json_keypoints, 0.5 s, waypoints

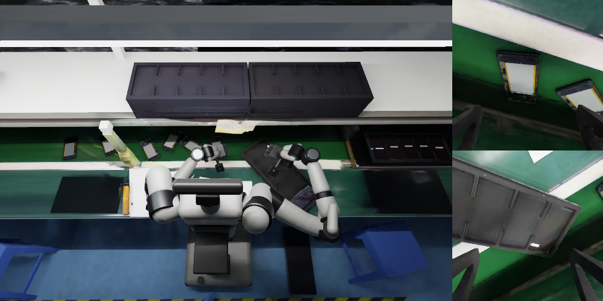R 296 -295 254, 16 13 -98, 50 85 19, 89. L 405 6 111, 38 -4 -93, -27 95 -15, 89. Camera -199 -39 1317, 46 -1 -89, -1 -100 1
{"right": {"points": [276.3, -310.5, 371.3, 269.0, -341.6, 243.4, 323.2, -249.1, 264.5]}, "left": {"points": [359.7, 10.0, 222.0, 390.3, 57.5, 102.9, 419.7, -46.5, 119.1]}}

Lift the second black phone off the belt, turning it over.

{"right": {"points": [282.1, -308.9, 354.6, 269.8, -339.6, 227.1, 325.2, -248.3, 245.9]}, "left": {"points": [400.7, -31.5, 192.5, 427.8, 30.5, 79.3, 455.8, -75.1, 80.9]}}
